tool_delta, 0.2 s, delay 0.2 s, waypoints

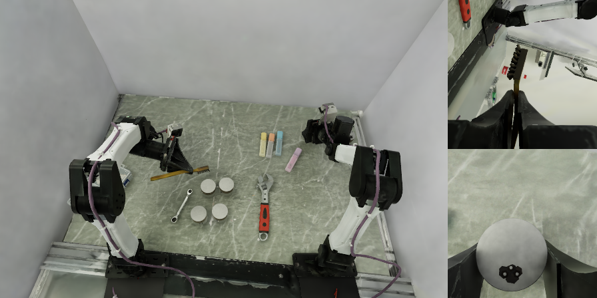R 367 846 622, -21 45 87, 97 3 22, 56. L -107 682 358, 96 24 -15, 26 -96 13, 6. Camera 901, 0 85 53, 100 0 0

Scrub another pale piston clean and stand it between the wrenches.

R507427445534504482459 L500499500500500499494
